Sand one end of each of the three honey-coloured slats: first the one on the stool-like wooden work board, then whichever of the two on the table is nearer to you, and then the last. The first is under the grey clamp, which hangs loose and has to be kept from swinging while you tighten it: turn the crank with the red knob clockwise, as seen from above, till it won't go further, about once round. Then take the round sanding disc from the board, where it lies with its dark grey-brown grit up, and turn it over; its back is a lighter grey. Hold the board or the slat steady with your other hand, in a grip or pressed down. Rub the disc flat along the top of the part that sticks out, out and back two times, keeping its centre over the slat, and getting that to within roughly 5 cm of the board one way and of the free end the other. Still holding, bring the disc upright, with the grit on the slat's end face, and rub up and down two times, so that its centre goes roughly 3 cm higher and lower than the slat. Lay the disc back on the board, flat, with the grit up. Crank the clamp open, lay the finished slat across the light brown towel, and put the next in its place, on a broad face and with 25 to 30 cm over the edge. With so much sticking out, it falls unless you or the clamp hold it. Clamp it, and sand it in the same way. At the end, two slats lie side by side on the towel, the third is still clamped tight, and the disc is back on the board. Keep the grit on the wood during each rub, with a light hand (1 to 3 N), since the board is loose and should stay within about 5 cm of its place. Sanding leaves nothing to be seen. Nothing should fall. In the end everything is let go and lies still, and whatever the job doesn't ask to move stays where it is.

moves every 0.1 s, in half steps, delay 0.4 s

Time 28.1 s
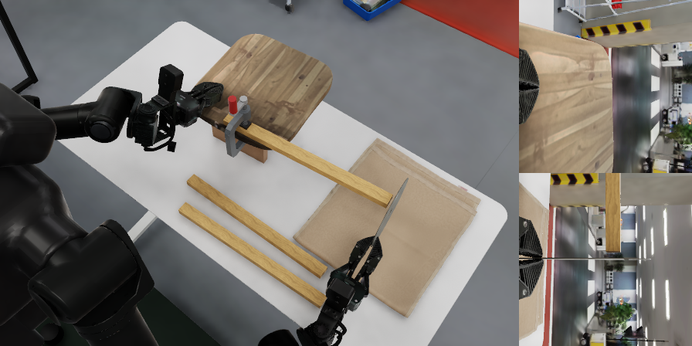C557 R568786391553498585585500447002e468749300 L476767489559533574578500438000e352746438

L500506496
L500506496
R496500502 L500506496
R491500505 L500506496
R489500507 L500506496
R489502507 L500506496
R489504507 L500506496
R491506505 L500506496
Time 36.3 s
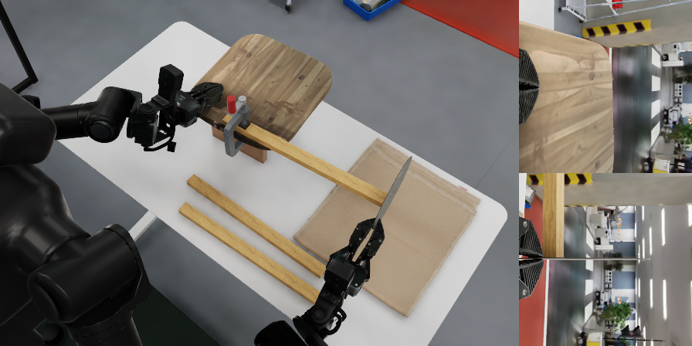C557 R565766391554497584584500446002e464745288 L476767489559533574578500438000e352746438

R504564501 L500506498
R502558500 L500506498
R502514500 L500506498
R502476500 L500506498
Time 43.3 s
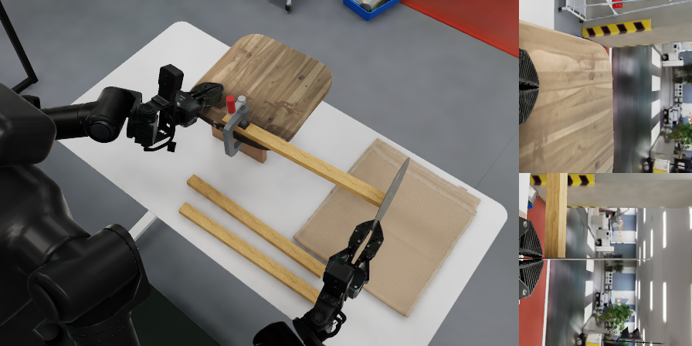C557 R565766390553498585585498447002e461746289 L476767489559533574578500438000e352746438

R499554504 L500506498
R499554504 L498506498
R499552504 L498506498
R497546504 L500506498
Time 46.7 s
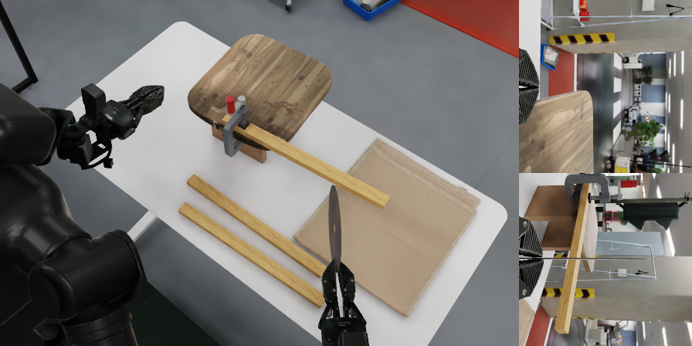C557 R537760367493499600600500507002e468732274 L438760480562512577578499437000e314737432

R398480569500478500499e498504502 L485516510507502495500
R400484571500482500499 L495500507
R400484573500486504499 L504486503
R399488575499488506499 L504486503
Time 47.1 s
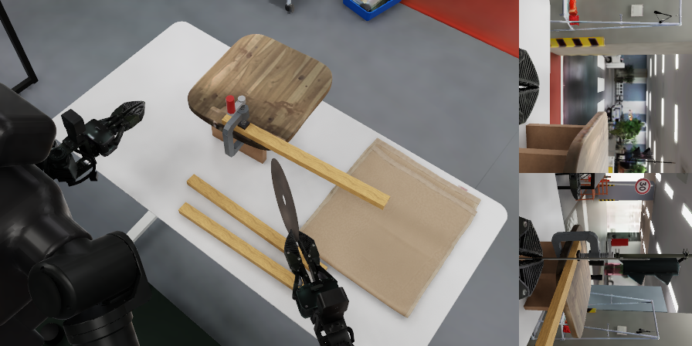C557 R515754381467500594594500533002e470729272 L424777484564503577577500436000e308737426

R399490577494494517499 L504486503
R401492577491498527499 L504486503
R401496579485504542499 L504488503
R405500580480510553499 L502490504
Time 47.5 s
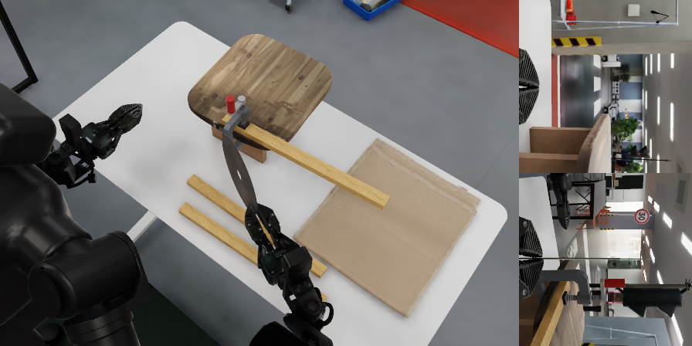C557 R493752395455500590590502545002e470730273 L422780484564501577577501436000e309738424

R411502576477514557499 L502494502
R416504573475514560499
R427506576479516561499
R434508581482520563499e424564554
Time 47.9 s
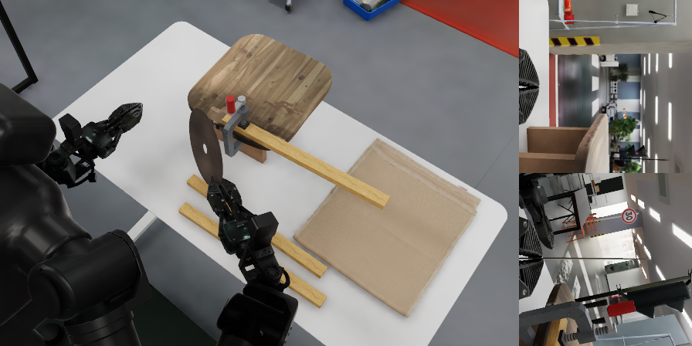C557 R475752410456498590587522543002e469733275 L422779484564500577577501436000e309738424

R445512592484522563499
R458514600488526562499
R478522612494532561499
R487526619496534561499
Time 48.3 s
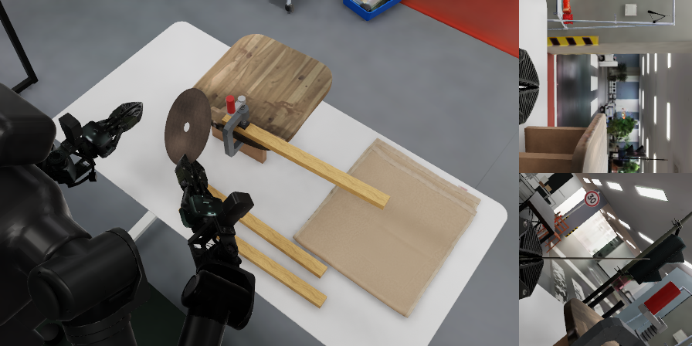C557 R457754427470497595569568524002e458743283 L423778484564500577577500436000e309738424

R495532624497534559499e419526613
R499532623499536557499e473518610
R502542595497522539499
R499544569497508521499
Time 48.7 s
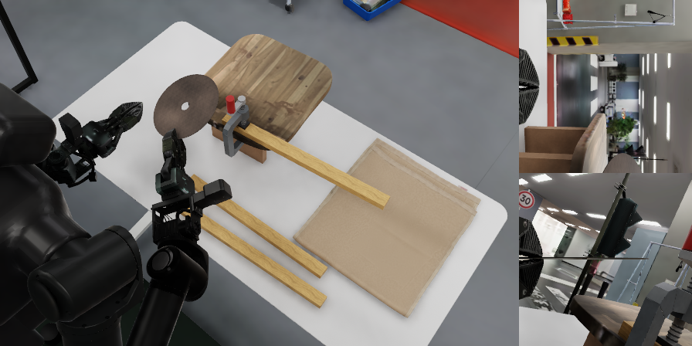C557 R450757449493495600535593507002e438754300 L423778484564500577577500436000e309738424

R516542534497504506499e543506537
R506532517e542504517
R504524503
R504512501
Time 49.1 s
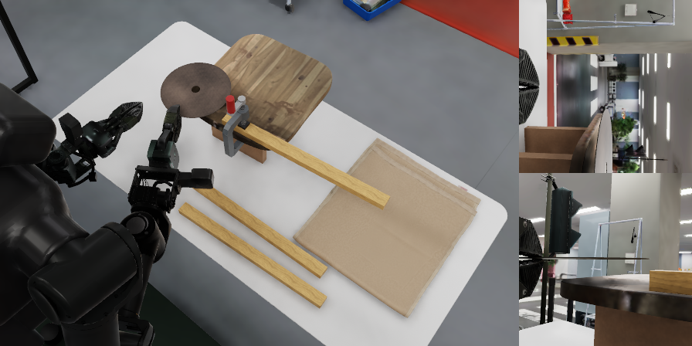C557 R450763470515497599503600502002e431758319 L423778484564500577577500436000e309738424

R506508499
R506508499
R506508499
R506508499
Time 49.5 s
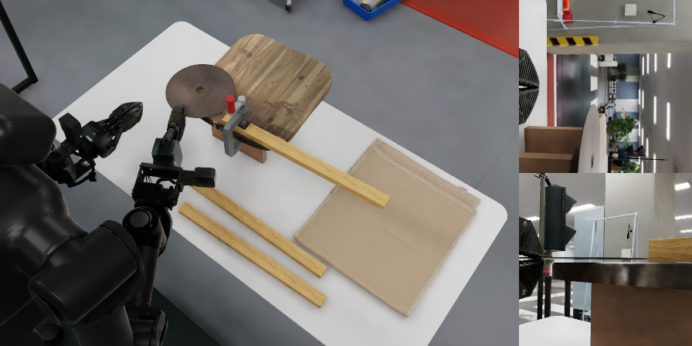C557 R451768473516498599501600502002e436758323 L423778484564500577577500436000e309738424

R506506499
R504504500
R504502500
hold
hold
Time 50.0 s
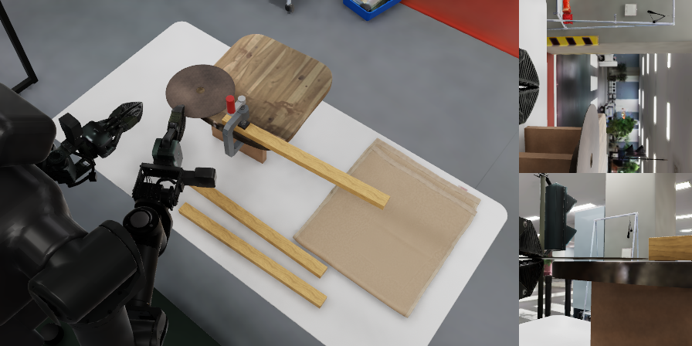C557 R451768473515498599501600502002e436758323 L423778484564500577577500436000e309738424

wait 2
R500502498500500500540 L500500500500500500540
R500500496500500500540 L500500500500500500540
R497502476500500500537 L500500500500500500538
R492502455500500500519e533498458 L500500500500500500520
R492500420499498494508e551492423 L500500500500500500508
R481490400500492488500
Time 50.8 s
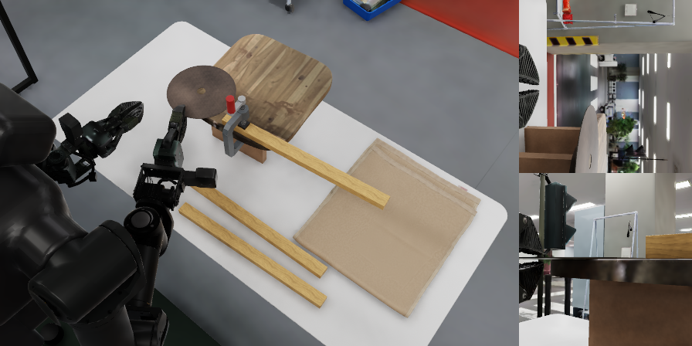C557 R452769473516499599501600501017e437758322 L423778484564500577577500436016e309738424

R502474401496484468500
R525460410494476448500
R549446421495474440500 L512498482500498500500
R547446426494474438500 L526498467500496500500
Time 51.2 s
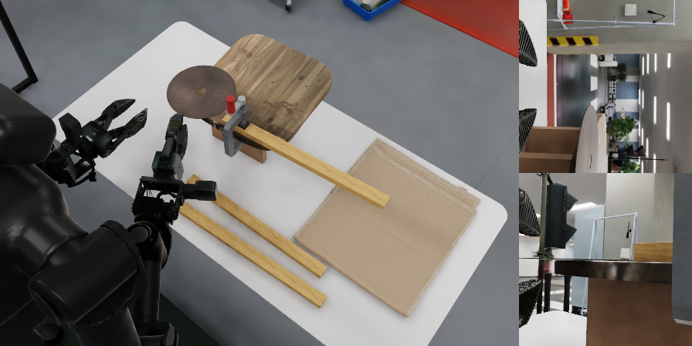C557 R452768462515498599505600501045e445757312 L423778484564500577577500436044e309738424

R548444434496474438500 L548498435498494498500
R549444439496474438500 L564498417498494500500
R555442455500476437500 L577492406496494499500
R557440469504476437500 L579488407498494498500
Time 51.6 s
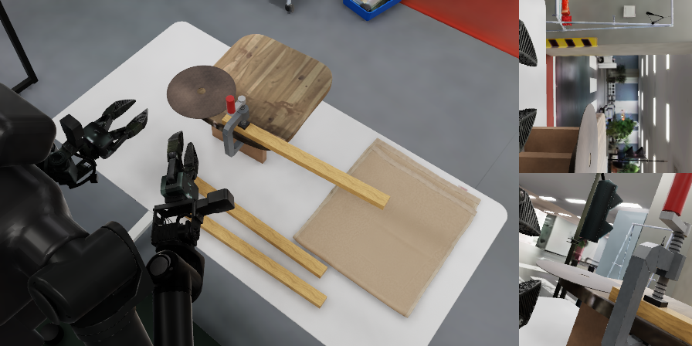C557 R456762445500500600534594500045e462749295 L423778484563499577577501437044e310739424

R563442486506478437500 L583482407496496500500
R568440498510478436500 L583480409496496500500e566542433
R573440505512478438500 L586468413496496499500e570538431
R577440506512480438500 L584472417492496501500
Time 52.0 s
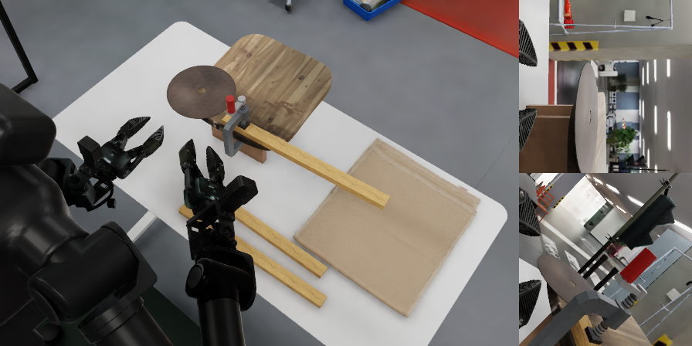C557 R468750432481507598575566509045e486727285 L437777467559500581581501441044e319748415

R560450529511484444500 L587464419494500503500
R543462551508486453500 L589458422494500503500
R508478565507490475500 L590464446
R486494568503498492500 L591470472496500500500
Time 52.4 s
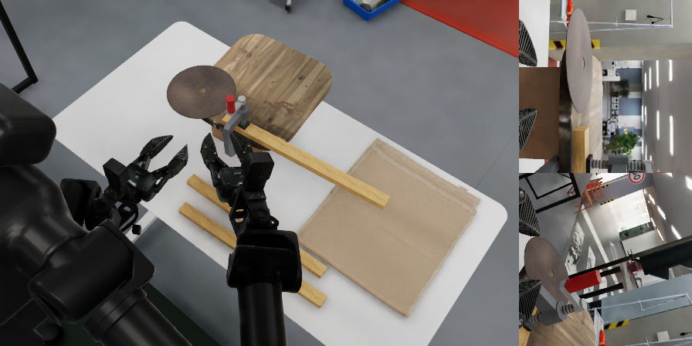C557 R480739431469512594593526527045e498713286 L454773449556502583583501444044e333756403

R473506560 L570486515e574500525
R476504551e490548552 L556496541e557496549
R488504530e492530529 L539498554
R493500511 L532500546
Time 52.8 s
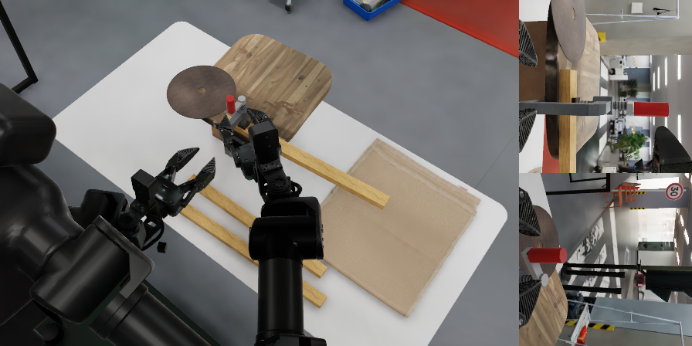C557 R487733441466517592594498535045e501716295 L472765437556506583583500444044e349759396

L515502526
R494502501 L505500509e506498519
R496502500 Le502498516
hold
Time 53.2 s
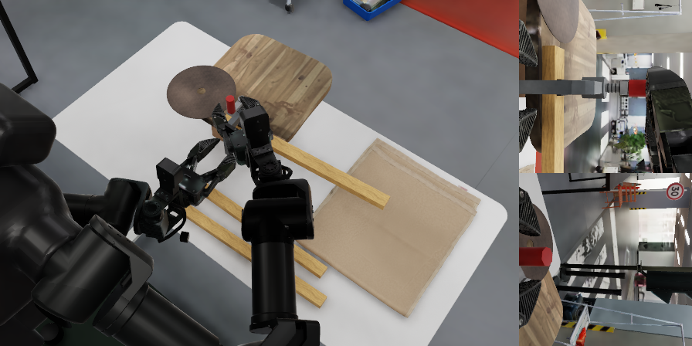C557 R484734449466517592594498535045e500724303 L483765444556507583583500444044e360759401

hold
L498504498
L498504500
L498502500
